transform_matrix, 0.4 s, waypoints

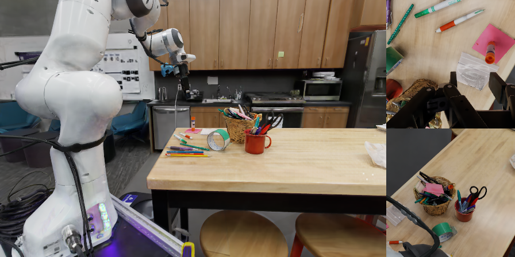R 620 159 195, -5 -32 -95, 69 68 -26, 46. Camera -187 -499 317, 76 59 -27, 61 -79 -2
matrix: -0.723 0.689 -0.047 0.620 0.664 0.676 -0.321 0.159 -0.189 -0.263 -0.946 0.195; gripper: 0.046

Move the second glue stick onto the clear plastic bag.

done
